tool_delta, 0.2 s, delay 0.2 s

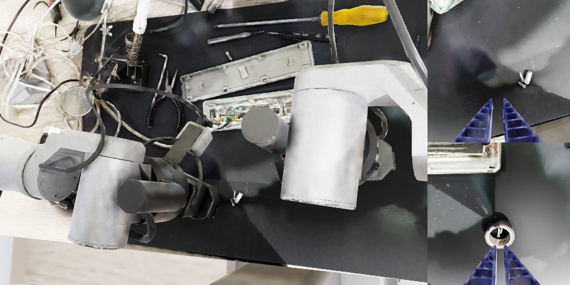R -37 645 28, 0 100 0, 100 0 4, 11. L -286 648 -12, 1 100 0, 91 -1 -41, 16. Camera 696, -38 92 11, 92 38 0

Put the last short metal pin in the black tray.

R500500500500500500501 L511526504500500505499
